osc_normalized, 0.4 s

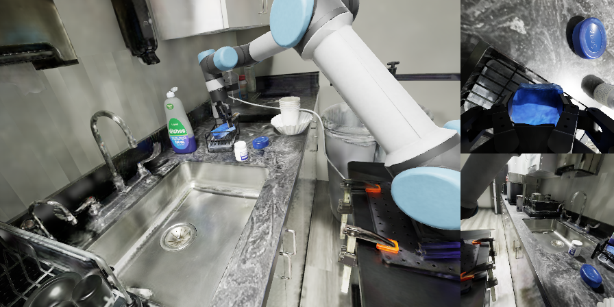R 665 -324 238, -19 10 -98, -66 72 20, 54. Camera 284 524 574, 37 -81 -46, -93 -35 -15

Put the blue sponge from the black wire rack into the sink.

[-0.002, 0.006, 0.129, 0.022, -0.223, 0.008, 0.67]
